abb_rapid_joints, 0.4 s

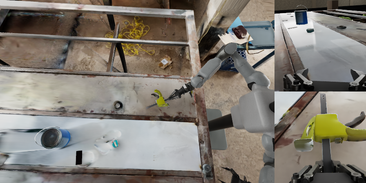R joints 44 38 -90 100 114 -25 22, 640 -151 40, 62 29 -73, 42 -91 0, 19. L joints 93 -68 -102 -118 -23 30 77, 299 448 126, 88 -38 -28, -40 -92 -3, 89. Camera 928 285 1343, 2 -36 -93, -100 -4 0
T_ROB_R: MoveAbsJ [44.2,37.7,-89.9,100.1,113.5,-24.8,22.4], vmax, fine, tool0;
T_ROB_R: g_MoveTo 18.5;
T_ROB_L: MoveAbsJ [92.5,-68.0,-101.9,-118.1,-22.7,30.1,76.7], vmax, fine, tool0;
T_ROB_L: g_MoveTo 89.4;

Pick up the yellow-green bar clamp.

T_ROB_R: MoveAbsJ [44.4,37.7,-89.7,100.1,113.5,-24.6,22.5], vmax, fine, tool0;
T_ROB_R: g_MoveTo 0.0;
